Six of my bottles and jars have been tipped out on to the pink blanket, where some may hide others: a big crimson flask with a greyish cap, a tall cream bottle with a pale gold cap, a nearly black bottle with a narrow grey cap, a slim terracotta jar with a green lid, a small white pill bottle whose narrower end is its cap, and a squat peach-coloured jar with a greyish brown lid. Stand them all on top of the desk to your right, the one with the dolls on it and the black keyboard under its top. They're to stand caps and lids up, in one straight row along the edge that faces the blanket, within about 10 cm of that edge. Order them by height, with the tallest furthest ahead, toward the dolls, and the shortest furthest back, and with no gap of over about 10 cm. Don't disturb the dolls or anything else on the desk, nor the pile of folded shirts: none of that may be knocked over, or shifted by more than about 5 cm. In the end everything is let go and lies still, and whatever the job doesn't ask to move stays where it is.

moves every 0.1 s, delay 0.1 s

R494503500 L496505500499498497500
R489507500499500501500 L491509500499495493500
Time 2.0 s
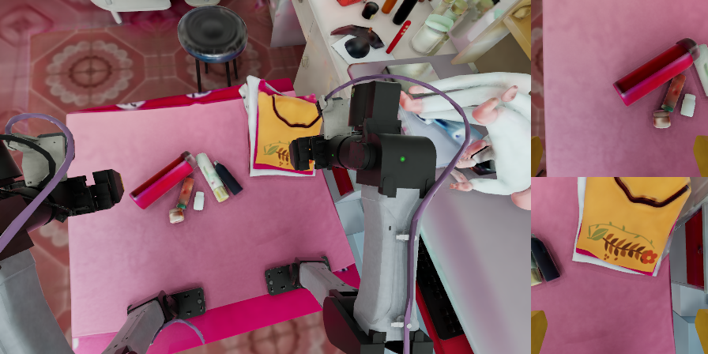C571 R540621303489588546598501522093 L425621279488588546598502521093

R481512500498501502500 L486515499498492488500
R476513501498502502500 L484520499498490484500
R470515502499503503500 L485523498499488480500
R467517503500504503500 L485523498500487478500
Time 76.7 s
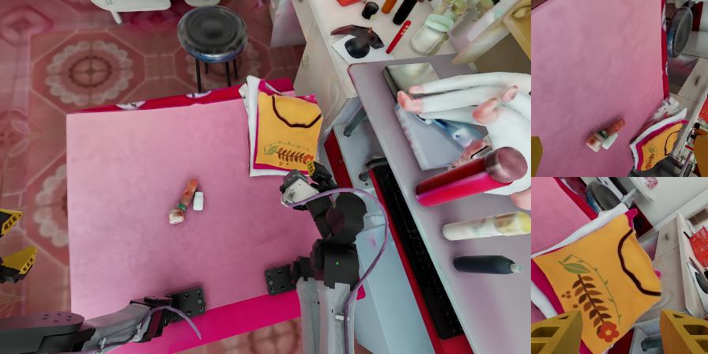C571 R531645300467536587552429548046 L386645260522566572511425565093

R474529498491492487500
R473526497492492487500
R472525496493492487500
R472523495494493487500
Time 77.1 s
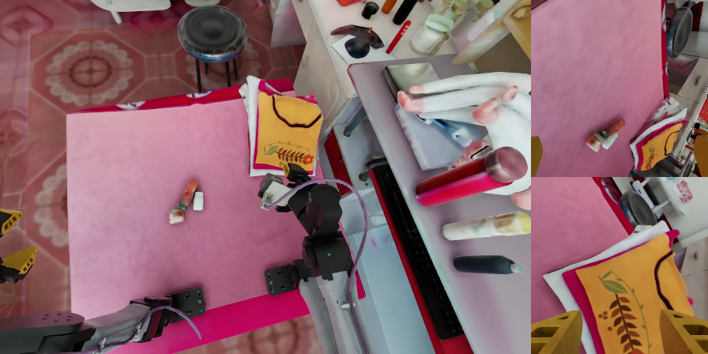C571 R520651299459545579539430560046 L386645260522566572511425565093

R470521494494492487500
R470519494495492487500
R471515495496493487500
R470513495497493488500
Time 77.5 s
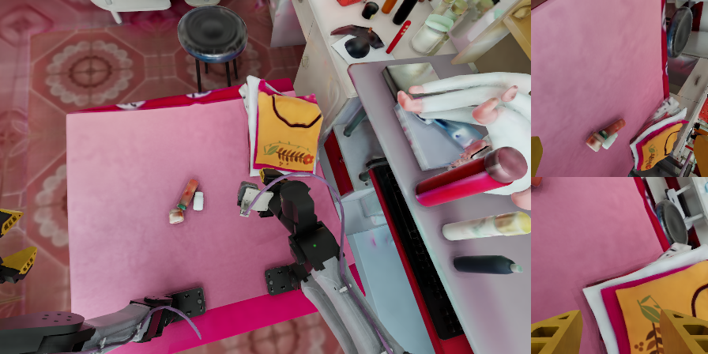C571 R507660295453557568520432571046 L386645260522566572511425565093

R481507498499497491500
R480507497499497490500
R476505496500497489500
R467509493498494488500
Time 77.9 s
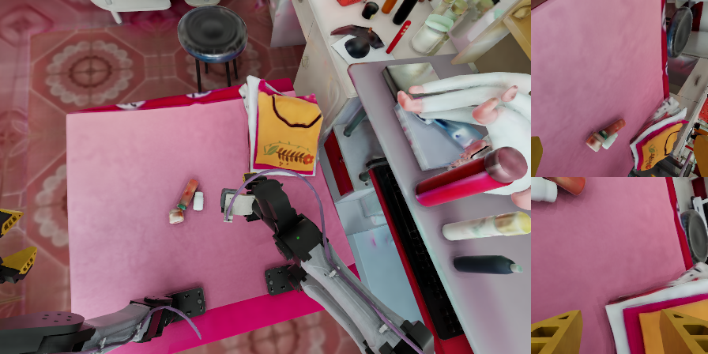C571 R497664292453565560505434575046 L386645260522566572511425565093

R467512492497495485500
R470513493497496483500
R475510494498497484500
R477511494499496482500
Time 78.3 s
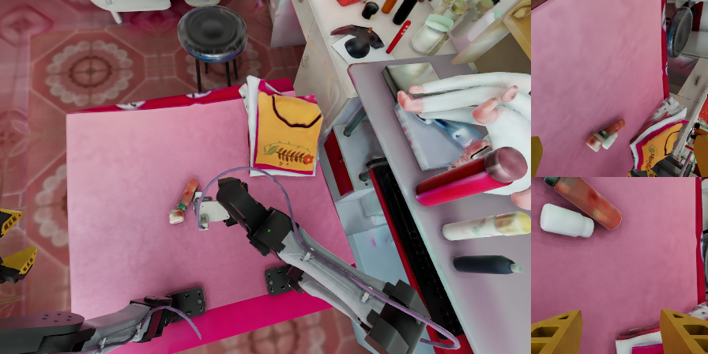C571 R483667288455573551486438577046 L386645260522566572511425565093

R477514493499496479500
R485513495500497481500
R486513495501496479500
R487514495501494476500
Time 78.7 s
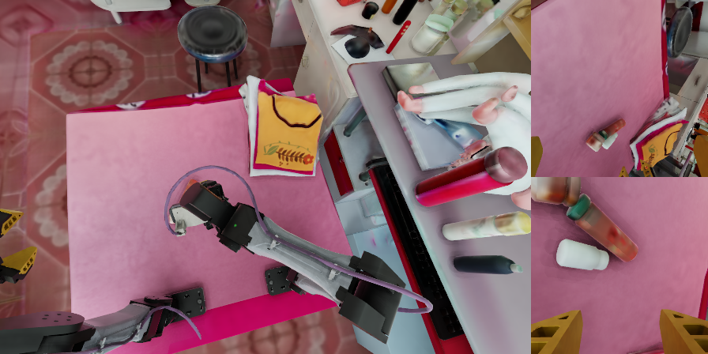C571 R473670286463580547472442577046 L386645260522566572511425565093

R480514494501491472500
R481516493502489470500
R489516493503488468500
R494516494503487467500
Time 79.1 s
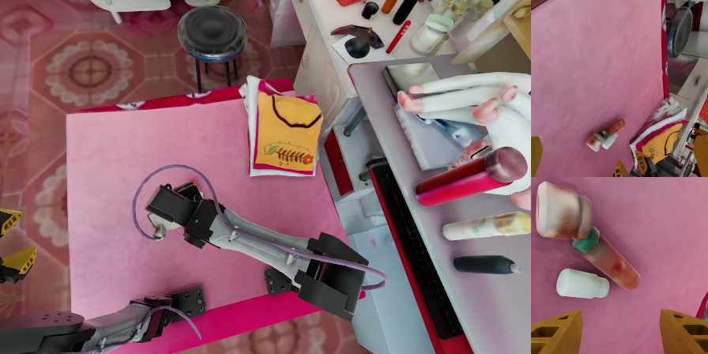C571 R459673284476587543450451571046 L386645260522566572511425565093

R498515495502487466500
R500514495502486465500
R504514495502485465500
R508514495502485465500
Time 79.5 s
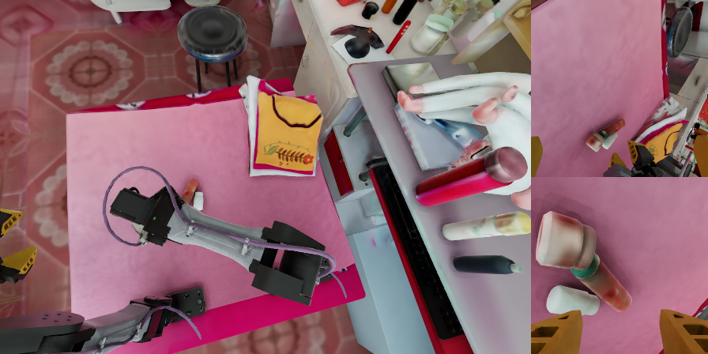C571 R450675283489590542431463562046 L386645260522566572511425565093

R515512496502488470500
R517510497501488471500
R518509497501488471500
R515508497501489472500
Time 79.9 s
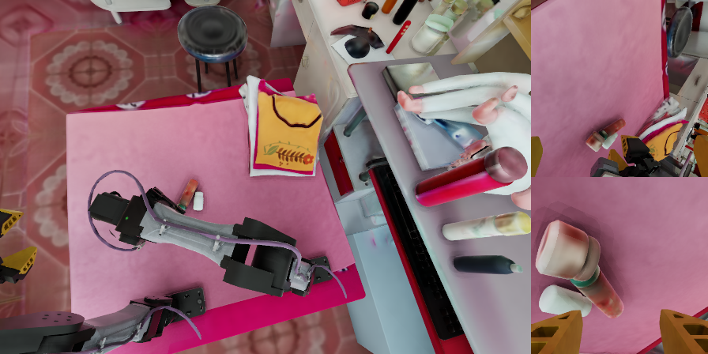C571 R448676283500591542420475555046 L386645260522566572511425565093

R516509496500487470500
R518509496500486468500
R520507497500488471500
R522506497500488471500
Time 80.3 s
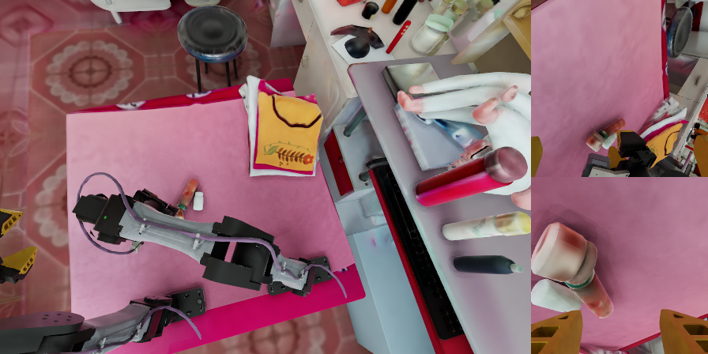C571 R445678283509591541413487547046 L386645260522566572511425565093

R524505497499487471500
R522504497499488472500
R523505497499488472500
R525504497500491476500
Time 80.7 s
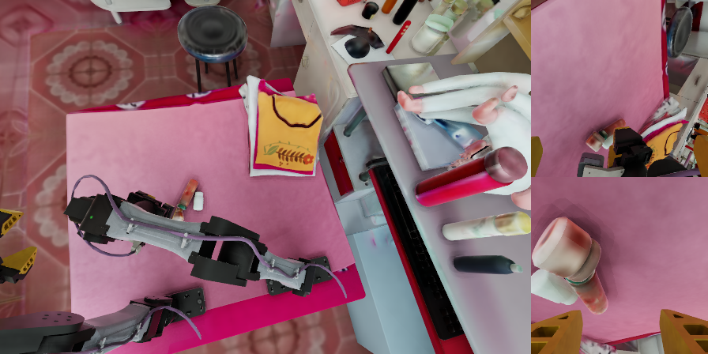C571 R444678282516590541408499539046 L386645260522566572511425565093

R526504498500493479500
R525503498500495482500
R523503499501496484500
R521503499501496485500
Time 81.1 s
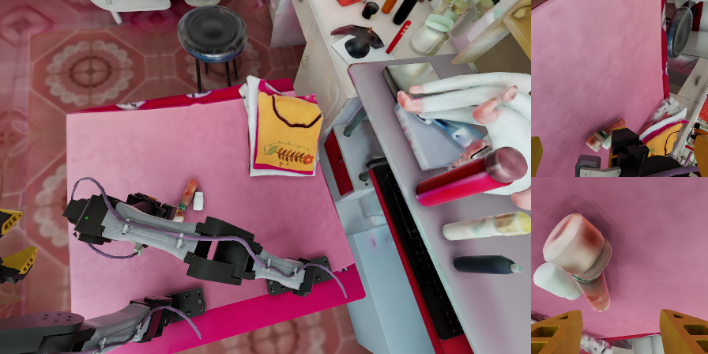C571 R445678282520589541407504537046 L386645260522566572511425565093

R520503500501497485500
R519503499501497487500
R515502498500498490500
R511499498500499493500
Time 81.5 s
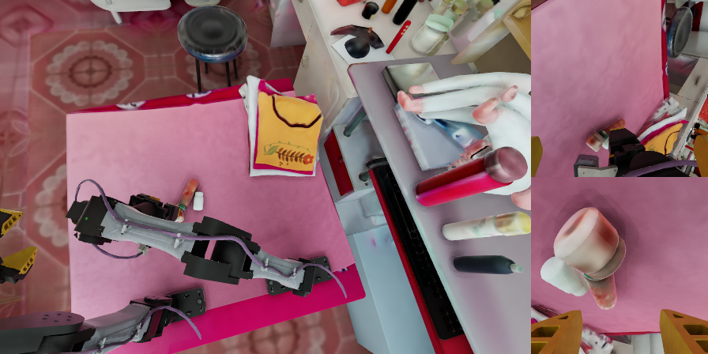C571 R448679282526586543407511534046 L386645260522566572511425565093

R509499498499500495500
R505500499
R502501499
hold
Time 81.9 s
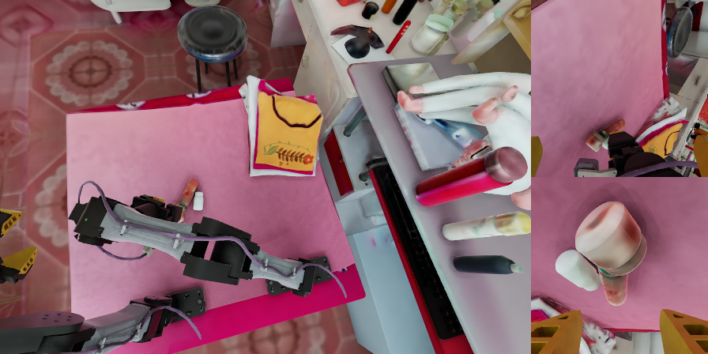C571 R451679282531585543407517534046 L386645260522566572511425565093

hold
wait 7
R502512507499500502500
R505521512498501502500
R506523511
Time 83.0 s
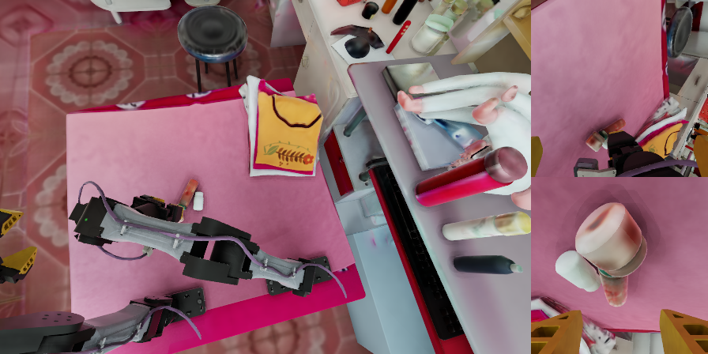C571 R451681282531585542407517533046 L386645260522566572511425565093

R506521513498500503500
R503519512498500504500
R502518510499499504500
R501513508499499505500
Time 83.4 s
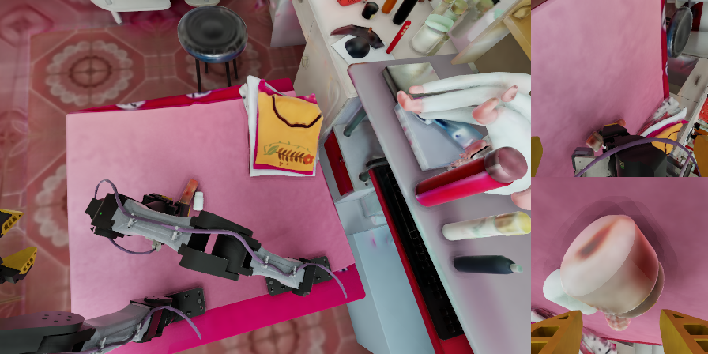C571 R454688286532585541408519534046 L386645260522566572511425565093

R500509506499499505500
R500506506499500504500
R499504506499500505500
R501505506499500504500
